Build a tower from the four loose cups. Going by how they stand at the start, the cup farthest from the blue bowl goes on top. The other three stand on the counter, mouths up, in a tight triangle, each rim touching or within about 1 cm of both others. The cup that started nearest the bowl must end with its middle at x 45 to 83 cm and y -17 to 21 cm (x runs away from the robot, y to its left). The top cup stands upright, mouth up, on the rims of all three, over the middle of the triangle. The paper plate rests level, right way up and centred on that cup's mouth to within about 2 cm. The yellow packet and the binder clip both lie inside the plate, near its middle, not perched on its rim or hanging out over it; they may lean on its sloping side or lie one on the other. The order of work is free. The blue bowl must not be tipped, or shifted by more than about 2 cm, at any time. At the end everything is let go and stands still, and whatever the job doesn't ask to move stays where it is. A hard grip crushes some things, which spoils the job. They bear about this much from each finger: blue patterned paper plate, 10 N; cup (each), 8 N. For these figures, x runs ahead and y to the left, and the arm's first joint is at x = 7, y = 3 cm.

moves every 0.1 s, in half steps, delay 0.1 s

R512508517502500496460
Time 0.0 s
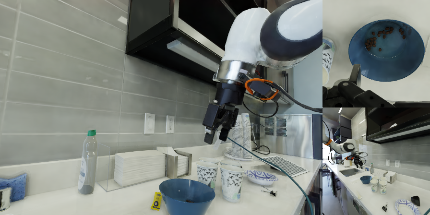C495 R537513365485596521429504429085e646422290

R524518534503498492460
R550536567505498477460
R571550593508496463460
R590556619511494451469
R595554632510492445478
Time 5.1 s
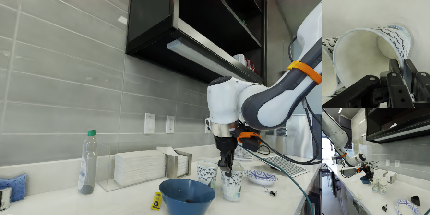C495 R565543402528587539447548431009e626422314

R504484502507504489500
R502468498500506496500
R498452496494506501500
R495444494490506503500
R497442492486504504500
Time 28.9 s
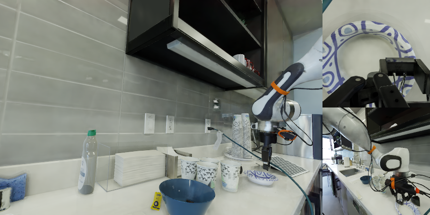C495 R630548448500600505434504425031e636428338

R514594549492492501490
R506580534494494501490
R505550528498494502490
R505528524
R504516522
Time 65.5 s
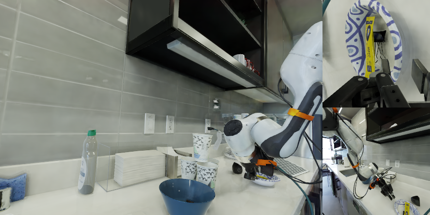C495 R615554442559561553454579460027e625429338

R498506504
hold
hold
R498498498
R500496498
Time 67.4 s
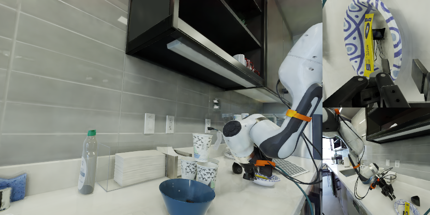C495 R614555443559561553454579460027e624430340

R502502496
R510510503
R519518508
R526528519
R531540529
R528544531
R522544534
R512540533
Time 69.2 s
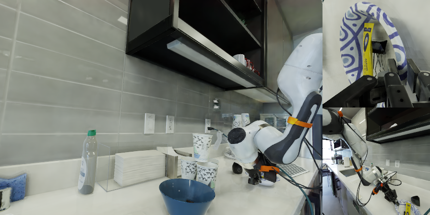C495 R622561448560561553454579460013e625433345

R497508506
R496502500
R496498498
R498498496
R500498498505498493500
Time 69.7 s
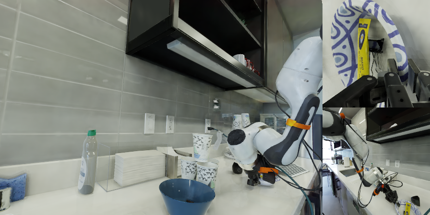C495 R622563449559561553454579460013e624434347

R502500500509498489500
R508498501512500485500
R512494501512502483500
R512486501510502485500
R510478503511502487500
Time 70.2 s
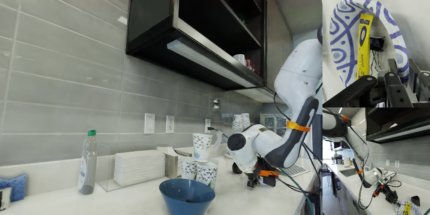C495 R622563450560556556457583463013e624435348

R502458498502502496500
R493442491494502505500
R486432483489502509500
R483426478483502512500
R491442477487500508500
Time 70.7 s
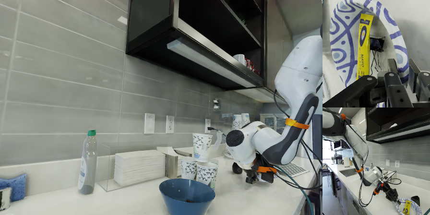C495 R621559451560558556456582463013e624434346

R500460478491500505500
R507480477492500501500
R509492475492500499500
R509494477494502499500
R507494477494502499500
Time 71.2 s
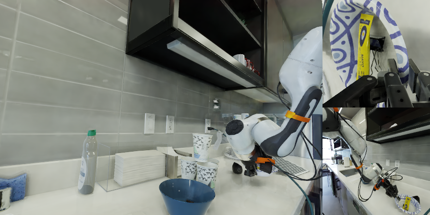C495 R619554451558561554453579461013e626431342

R506490483
R505490487
R505492493
R504496496
hold
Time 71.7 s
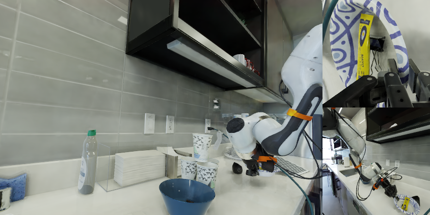C495 R620552448558562552453578459013e626430340

hold
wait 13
R484486504500498500500
R470470503
R443438498500494502500
R424410490500492500500
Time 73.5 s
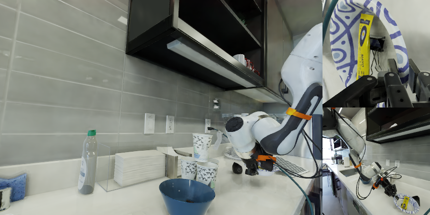C495 R618551448558562552453578459013e626429339

R407380476500490500500
R395364465500488500500
R392360450500486500500
R393362442498484500500
R395372429498484500500
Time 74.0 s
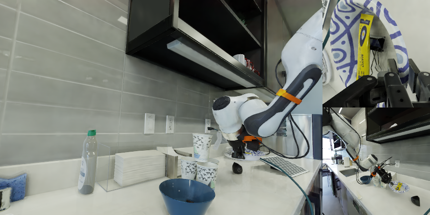C495 R598532444554564555454577456013e625425329

R397380423498484500500
R391390422498484500500
R385398426498484500500
R374406436498486500500
R367414445498488500500
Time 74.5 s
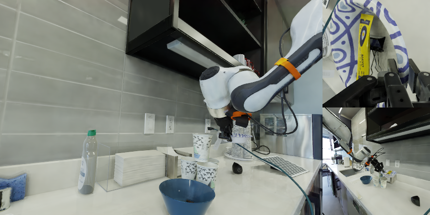C495 R573510429547565559458576450013e625422316

R358424454498488500500
R351436462498488500500
R354464472496484500500
R361488479494478501500
R401516493494478501500
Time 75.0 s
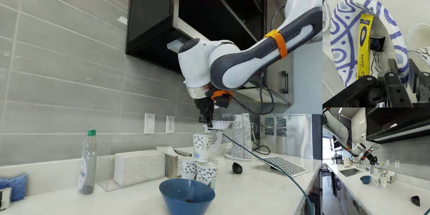C495 R547499418540566564462575446013e621423316

R438532503494480501500
R469534512496486502500
R482530516500490502500
R490518515502492502500
R494508515504494502500
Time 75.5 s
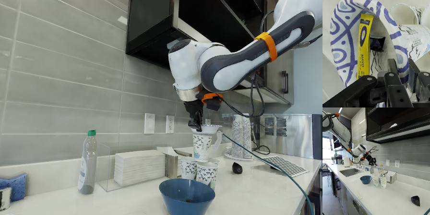C495 R540504417536568563466573441013e617425320

R494500515504494504500
R494498515504494504500
R494496515504494504500
R496496515504494504500
R499498512504496502500
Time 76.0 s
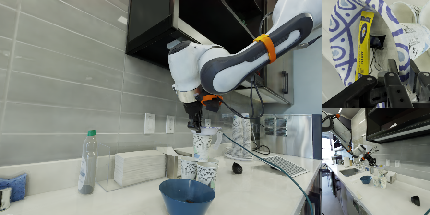C495 R539505417535569563466573440013e617425320

R501498508
hold
hold
R502498496
R502498496
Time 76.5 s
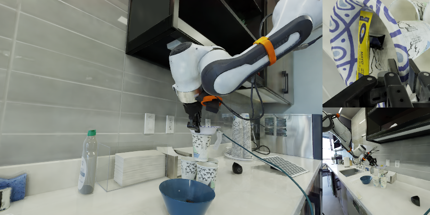C495 R538505419534568565467573441013e617425320

R504498498
R502498498
hold
hold
hold
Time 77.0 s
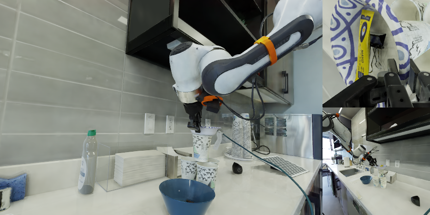C495 R539505419534568565467573441013e617425320

hold
hold
R502500500500500500518
R502500500500500500518
R494486487500500500515
R487474475500500500507
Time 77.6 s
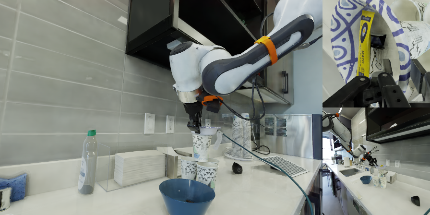C495 R539505418534568565467574441027e618425320

R477454456
R473440441
R470428427
R465424423
R471438435494504499500
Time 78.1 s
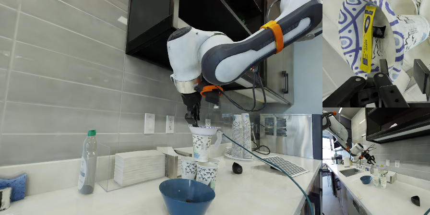C495 R534496411532566568467575443031e619424316

R478454450494502497500
R489476471492502497500
R496492484491502495500
R499498492491502495500
R499500494491502495500
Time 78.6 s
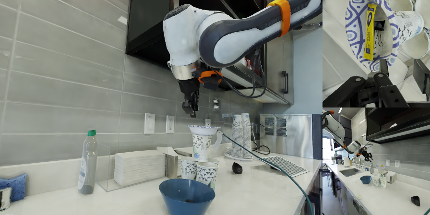C495 R531489404532566568466575444031e619423313

R499500494491502495500
R499500494491502495500
R495502494492502497500
R494504497494500497500
R494506501
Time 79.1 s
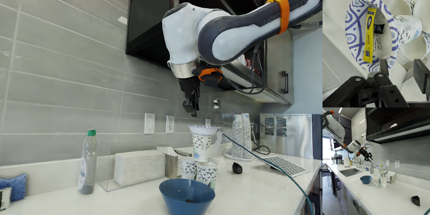C495 R531488403534567566466574442031e619423313

R496506504
R500504504
hold
hold
R502496498
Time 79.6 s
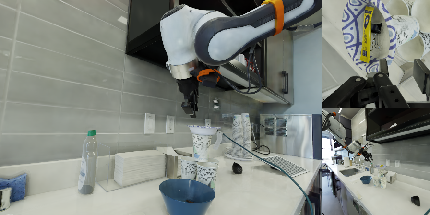C495 R531489403534568565467573441031e618424315

R502496498
hold
hold
hold
hold
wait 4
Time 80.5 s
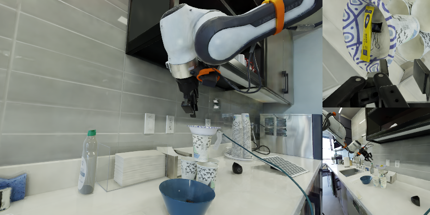C495 R530489403534568565467574441031e618424315

hold
hold
hold
hold
hold
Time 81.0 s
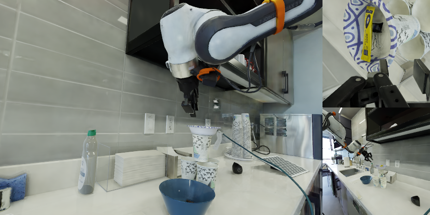C495 R531488403534568565467574441031e618424314

hold
hold
hold
hold
hold
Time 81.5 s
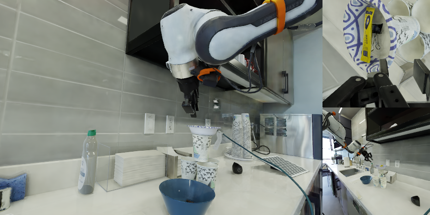C495 R531489403534568565467574441031e618424314

hold
hold
hold
hold
hold
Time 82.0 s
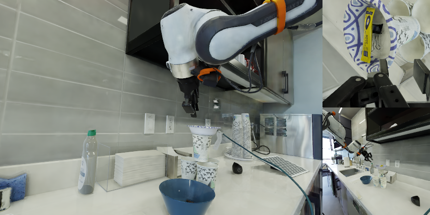C495 R531489403534568565467574441031e618424314

done
